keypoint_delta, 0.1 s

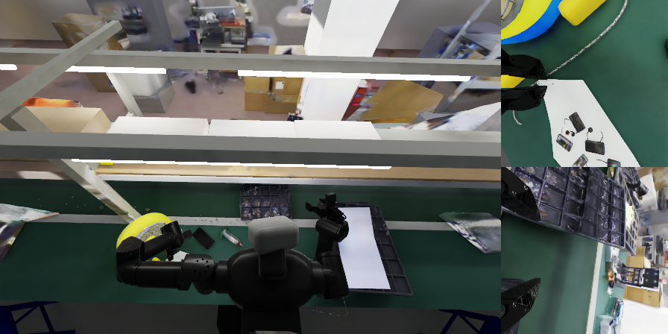R 417 1081 589, -21 59 78, 97 1 25, 92. L -487 1286 286, -27 94 -20, 59 0 -80, 8. Camera 1307, 1 78 62, 100 -2 0

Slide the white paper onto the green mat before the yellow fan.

L498500499495500507505500494
